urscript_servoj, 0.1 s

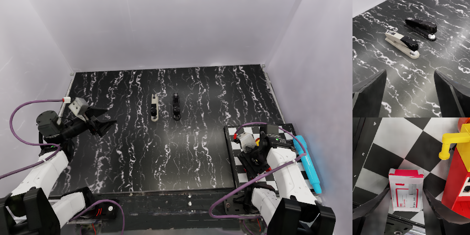R joints -13 55 28 -55 -8 -43, 122 -334 39, 17 10 -98, 51 -86 0, 40. L joints 14 62 26 26 63 7, 304 227 204, 65 -75 -8, -75 -66 2, 64. Camera -129 -37 835, 55 0 -84, -3 -100 -2
servoj([-0.2263, 0.9656, 0.4905, -0.9542, -0.1458, -0.7540]) # right
rq_move(145) # right
servoj([0.2474, 1.0839, 0.4529, 0.4570, 1.0934, 0.1281]) # left
rq_move(79) # left

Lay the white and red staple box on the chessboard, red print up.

servoj([-0.2263, 0.9656, 0.4905, -0.9533, -0.1444, -0.7529]) # right
rq_move(161) # right
rq_move(77) # left
